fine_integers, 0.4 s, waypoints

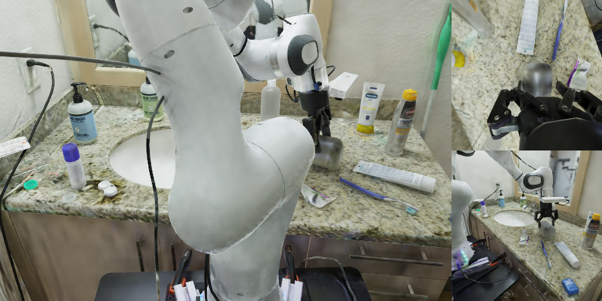R 446 -249 60, -18 -26 -95, -85 53 1, 89. Camera -402 46 577, 85 -3 -53, -3 -100 0
44560,-24880,6020,13851,-24899,2053,8860

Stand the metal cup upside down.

44142,-26031,6075,16684,-29395,-2489,8859
